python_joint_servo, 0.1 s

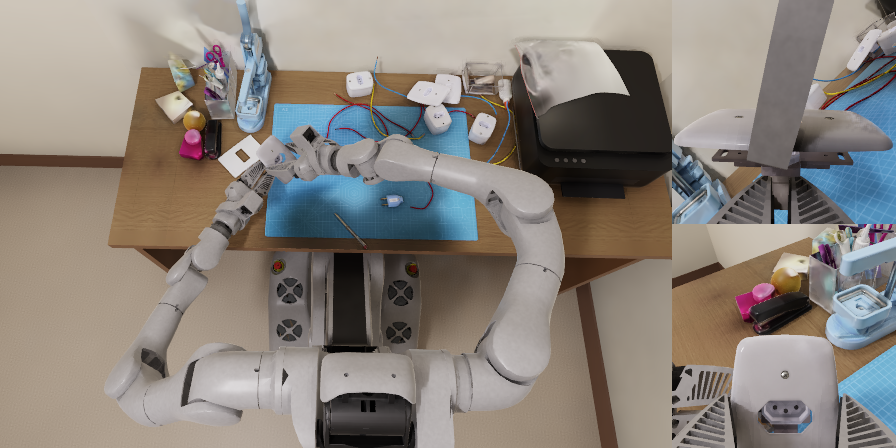R joints -3 -27 -98 -95 94 -29 -12, 574 193 133, 36 66 -66, 83 -54 -9, 83. L joints 102 50 11 -97 -6 -16 -3, 589 222 85, 88 -45 -16, -45 -68 -57, 12. Camera -15 55 1252, 34 -1 -94, 1 -100 2
right.servo_j([-0.047, -0.479, -1.711, -1.657, 1.648, -0.503, -0.201])
right.gripper.move(0.083)
left.servo_j([1.775, 0.866, 0.200, -1.701, -0.106, -0.283, -0.047])
left.gripper.move(0.012)

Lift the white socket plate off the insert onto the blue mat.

right.servo_j([-0.028, -0.520, -1.702, -1.708, 1.667, -0.517, -0.213])
right.gripper.move(0.076)
left.gripper.move(0.000)
